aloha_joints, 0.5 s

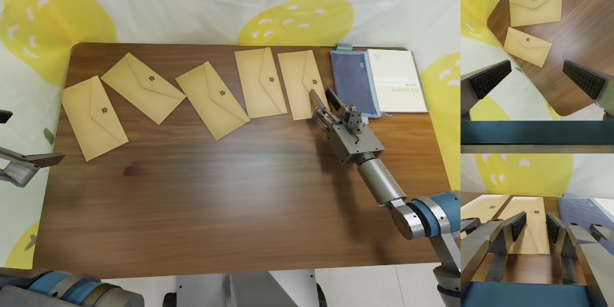R joints 95 -90 -103 -84 -17 22 22, 574 -185 16, 92 10 -38, 9 -100 -4, 38. L joints 45 108 -90 -114 24 139 53, 416 400 174, 32 -1 -95, -64 -74 -21, 93. Camera 283 108 529, 25 -7 -96, -6 -100 6
[0.787, 1.878, -1.576, -1.991, 0.416, 2.428, 0.930, 0.99, 1.652, -1.568, -1.796, -1.463, -0.290, 0.379, 0.376, 0.41]

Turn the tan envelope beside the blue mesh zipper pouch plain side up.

[0.787, 1.878, -1.576, -1.991, 0.416, 2.428, 0.930, 0.99, 1.584, -1.589, -1.786, -1.598, -0.329, 0.442, 0.363, 0.37]
